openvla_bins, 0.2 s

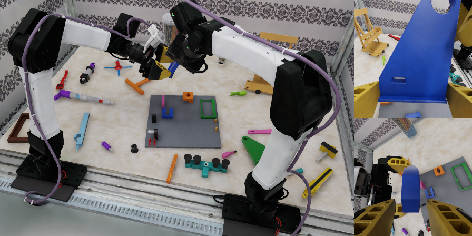R 12 -172 893, -21 1 98, 83 54 17, 42. L -19 -163 968, 93 37 2, -21 59 -78, 85. Camera 755, -1 -71 -70

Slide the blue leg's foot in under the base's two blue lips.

127 129 132 128 128 127 114 128 128 128 128 128 128 119
